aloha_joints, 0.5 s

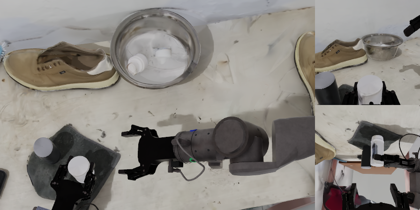R joints 88 43 -102 -123 -102 -30 1, 315 89 185, 17 78 -60, -98 18 -4, 69. L joints 52 30 1 -121 -17 -21 -7, 322 197 93, 91 -41 -6, -41 -91 1, 42. Camera 107 51 1053, 33 -4 -94, -13 -99 0
[0.914, 0.515, 0.014, -2.106, -0.300, -0.363, -0.121, 0.60, 1.542, 0.745, -1.772, -2.151, -1.776, -0.516, 0.020, 0.98]

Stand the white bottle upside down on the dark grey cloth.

[0.914, 0.515, 0.015, -2.103, -0.294, -0.358, -0.120, 1.00, 1.542, 0.747, -1.773, -2.155, -1.776, -0.516, 0.018, 1.00]
